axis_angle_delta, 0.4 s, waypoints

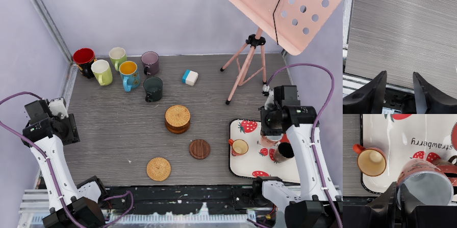R 199 -309 172, 41 0 -91, 0 -100 0, 6. L 179 391 176, 48 13 -87, 27 -96 1, 38. Camera -172 10 951, 50 2 -86, -1 -100 -2

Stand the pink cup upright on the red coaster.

right position: 0.3 0.0 0.9; rotation: -0.05 -0.94 0.35 1.8; gripper: 0.0
left position: 0.0 0.0 0.0; rotation: 0.47 0.57 -0.68 0.2; gripper: 3.8
